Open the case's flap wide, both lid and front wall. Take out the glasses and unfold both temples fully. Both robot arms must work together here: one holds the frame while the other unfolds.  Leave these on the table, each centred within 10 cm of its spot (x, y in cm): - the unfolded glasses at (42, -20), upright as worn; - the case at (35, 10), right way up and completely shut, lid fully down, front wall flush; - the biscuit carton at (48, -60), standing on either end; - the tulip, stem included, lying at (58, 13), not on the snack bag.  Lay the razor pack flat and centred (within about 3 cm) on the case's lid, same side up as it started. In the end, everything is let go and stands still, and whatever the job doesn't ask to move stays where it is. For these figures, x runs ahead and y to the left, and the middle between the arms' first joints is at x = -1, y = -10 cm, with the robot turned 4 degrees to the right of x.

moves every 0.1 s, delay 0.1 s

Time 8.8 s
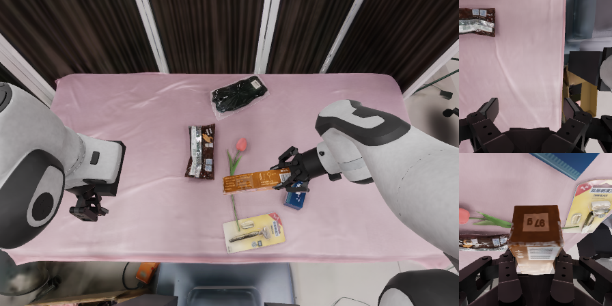C567 R537686310430571489516500401040e559557234 L437642287500600500497500400085e432556170

R524485509500502486490 L520516508500487500460
R526481511501503485490 L523519509500486500461
R530473515502504483490 L530526511499483500470
R532468515503504481490 L533529512499480499479
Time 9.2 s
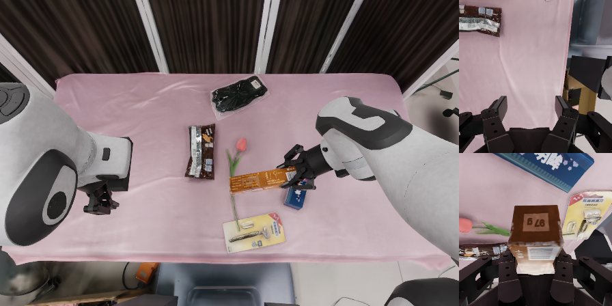C567 R544683311439578488515497401040e560556231 L442645290499600500508500400055e433555173

R528473513502504483490 L528526510499482499488
R529471513502504482490 L529527511499481499500
R531471514502505480490 L530528511499479499500
R528476513502504483490 L527524510500482499500
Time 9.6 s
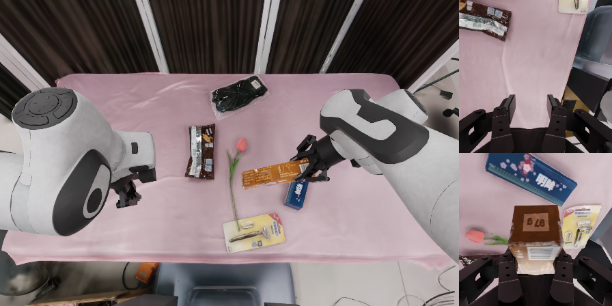C567 R553675314454588489513494401040e561553224 L450651293499600500526500403043e435553179

R529474514503505482490 L529526511500481499500
R532473515503505481490 L530527512499479499500
R528476513503504483490 L526524511499481499500
R530475515503504482490 L528526513499480499500
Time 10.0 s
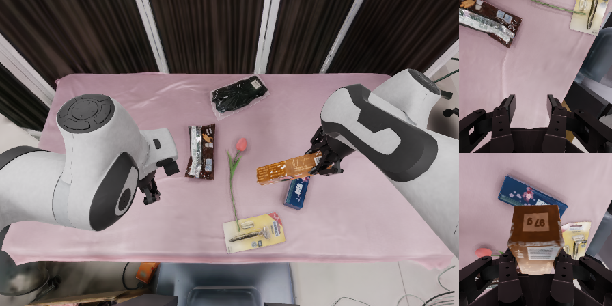C567 R563669317471595490509493401040e561552220 L458658296499600500543501410043e437551186

R533475516503504480490 L532527515499478499500
R527480515503504483490 L527522514499482499500
R529483516503504482490 L530525515499480499500
R532487517503504481490 L532527516499478499500
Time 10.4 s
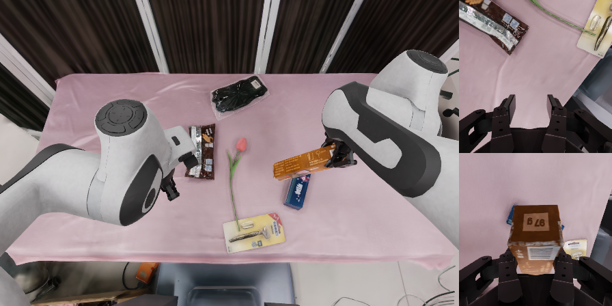C567 R572663320489599491506492400040e562551218 L466664299499600501558501418043e440549194

R526491515503504484490 L527522514499482498500
R528495517503504483490 L530525514499481498500
R532500519503504481490 L532527516499478499500
R526502518503503484490 L526522514499482499500
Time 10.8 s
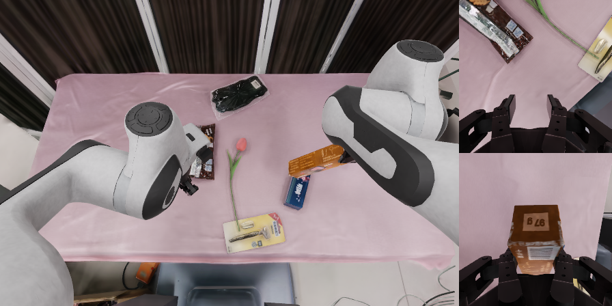C567 R582661322507599492501492400040e562551218 L474670302500600501572501431043e442549203

R528505520503503482490 L529525515499481499500
R532507522503503480490 L530528517499479500500
R526505520503502484490 L524523515499483501500
R529506521503503483490 L528526516499482501500
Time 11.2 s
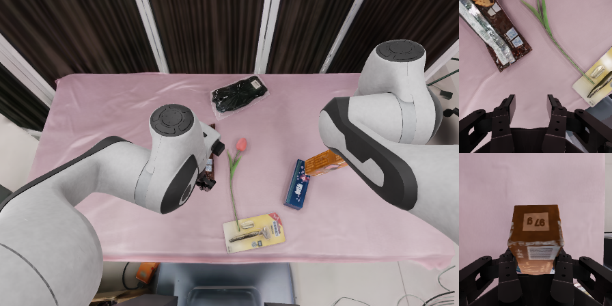C567 R591662324525597492498492400040e561552221 L482677305500600500584500445043e443550213

R533506523503503481490 L531529518499480500500
R527505521504502484490 L525524516500483500500
R529506522504502483490 L529527516499482500500
R532507523503503481490 L532529517499480500500
